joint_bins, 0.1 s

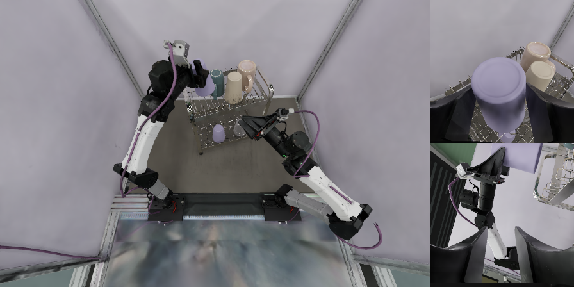R joints 41 44 52 9 -3 84, 206 -79 468, 70 66 28, 27 11 -96, 41. L joints -29 92 124 -32 -3 -6, 397 90 536, 89 -45 -1, -44 -89 11, 69. Camera -167 12 965, 49 3 -87, 0 -100 -3

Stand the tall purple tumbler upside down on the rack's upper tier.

128 128 128 128 128 128 114 129 129 127 127 129 129 76
